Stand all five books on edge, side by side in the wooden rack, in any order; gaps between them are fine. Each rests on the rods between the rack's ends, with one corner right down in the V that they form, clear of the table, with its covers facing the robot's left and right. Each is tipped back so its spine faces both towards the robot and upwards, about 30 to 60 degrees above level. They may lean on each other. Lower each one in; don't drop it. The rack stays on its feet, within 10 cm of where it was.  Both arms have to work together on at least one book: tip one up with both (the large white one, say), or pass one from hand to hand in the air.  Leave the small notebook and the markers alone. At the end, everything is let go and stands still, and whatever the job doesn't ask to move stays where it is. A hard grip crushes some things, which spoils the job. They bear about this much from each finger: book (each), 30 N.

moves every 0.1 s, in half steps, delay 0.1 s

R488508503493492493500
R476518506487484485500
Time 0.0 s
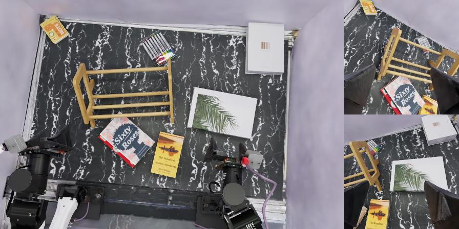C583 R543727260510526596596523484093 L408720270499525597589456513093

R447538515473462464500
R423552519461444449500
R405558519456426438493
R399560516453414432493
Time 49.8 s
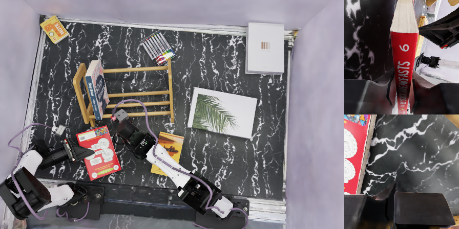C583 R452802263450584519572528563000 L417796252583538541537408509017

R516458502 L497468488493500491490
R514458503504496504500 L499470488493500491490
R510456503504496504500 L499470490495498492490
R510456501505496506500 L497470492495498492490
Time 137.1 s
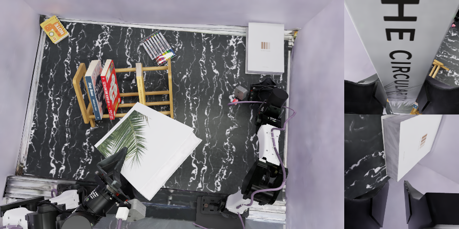C583 R596789324498561579498421561025 L475678249566514573551564442040

R502512496 L530516503
R502512496 L524512502
R500512498 L514506501
R500512498
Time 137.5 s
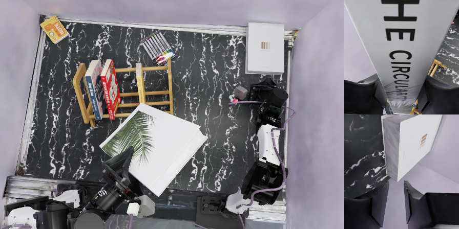C583 R596789324498561579498421561025 L479681249565518574549564441040

R500512498 L498492498
R500512498 L498492500
R500510498
R500510498
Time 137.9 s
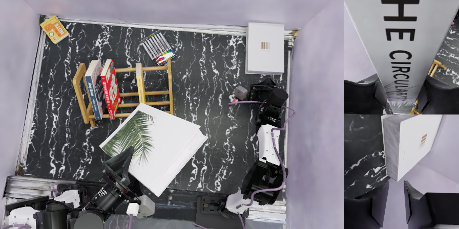C583 R596789324498561579498421561025 L478680249565517574550564441040

R500510498 L502504500
R502508498 L502504500
R502508500
R502506500
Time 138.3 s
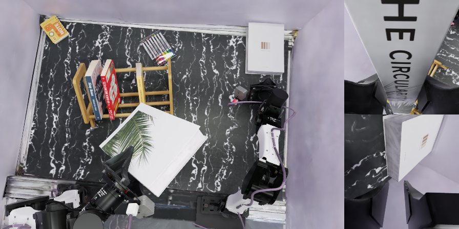C583 R596790323498561579498421561025 L478680249565517574550564441040

hold
hold
hold
hold
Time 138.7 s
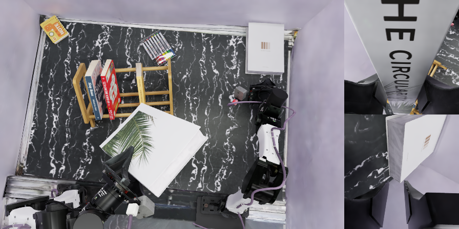C583 R596791323497562578499422562025 L478680249566517573549564441040

R500496502
hold
R500496502
L498496500
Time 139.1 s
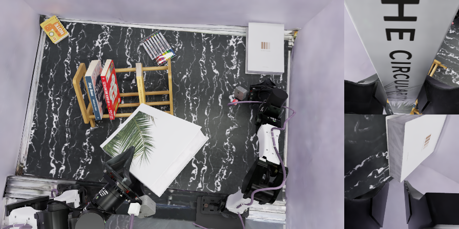C583 R596791323498562578499422562025 L479681249566518573549564440040

L498496500
L498496498
L496500504486488481490
L495502511471476467490
L497522534458462460490
L499542554450454461490
L497570579449448471490
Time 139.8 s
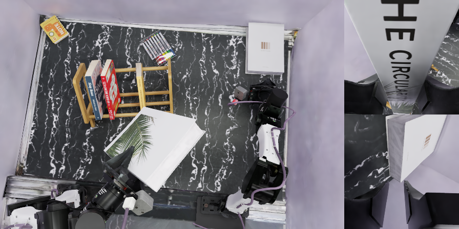C583 R596791323498562578499422562025 L479681250562518576560551438040

L496590587450448479490
L490592583454452484490
L485588580458456484490
L481582574462460485490
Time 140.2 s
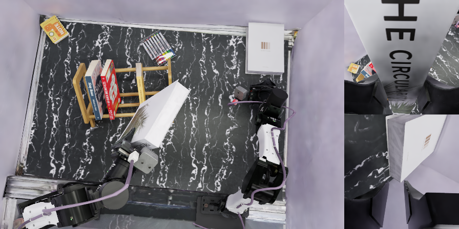C583 R596791323498562578499422562025 L479693264543532584579532447040

L479578570464462485490
L476580567465464487490
L476586563465464489490
L473584559465466491490
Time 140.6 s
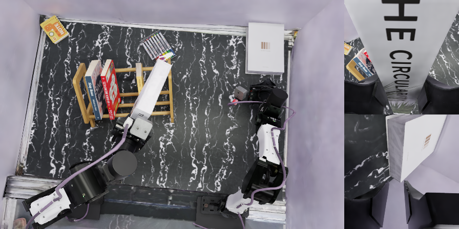C583 R596791323498562578499422562025 L474703276529542586589520460040

L469584555467466491490
L467584553467466493490
L463582552469466493490
L462580546469466493490
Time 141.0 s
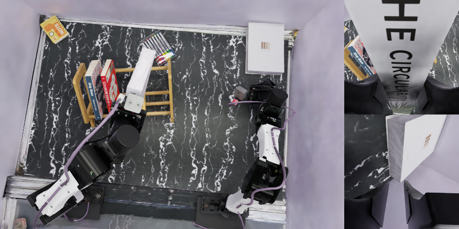C583 R596791323498562578499422562025 L469713286518553583596511473040

L460578542471466495490
L459576538471468495490
L457576534471468495490
L457576536471468495490
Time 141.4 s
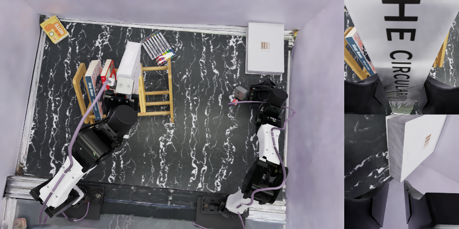C583 R596791323498562578499422562025 L463721293508561579599505487040

L457576536473468494490
L466576539478474496490
L474574543480480498490
L484568546486488499490
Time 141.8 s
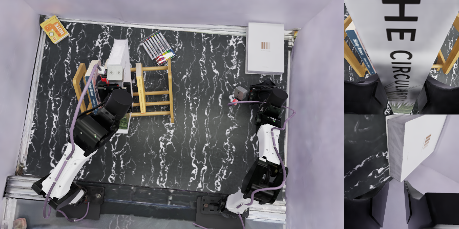C583 R596791323498562578499422562025 L457729299499569572600501499040

L497560555492492499490
L503550548496494498490
L504538542
L503526530
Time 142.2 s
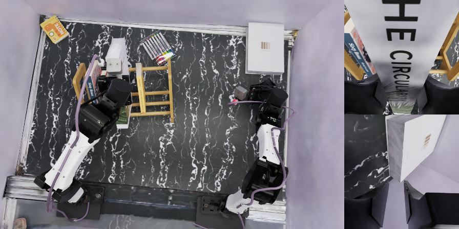C583 R596791323498562578499422562025 L455737305497572569600501503040

L500518520
L497514514
L497516510
L495516511
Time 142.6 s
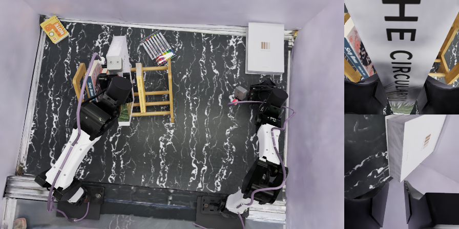C583 R596791323498562578499422562025 L456738307498571570600499503040

L495516509
L497512506
L498504502
hold
